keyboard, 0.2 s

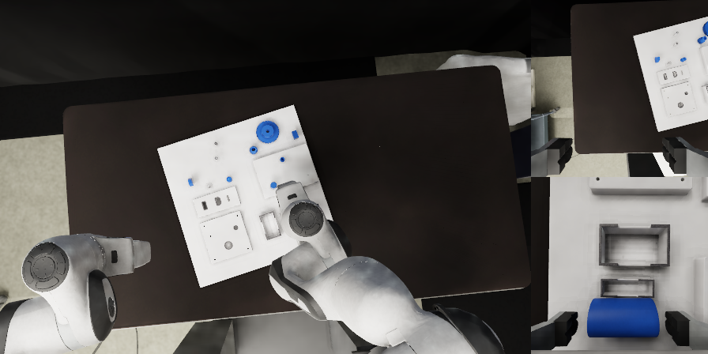R 81 1245 12, 0 100 -1, -33 0 94, 78. L -323 993 -55, -2 100 1, 100 2 7, 78. Camera 1285, 0 99 10, 100 0 0

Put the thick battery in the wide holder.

-
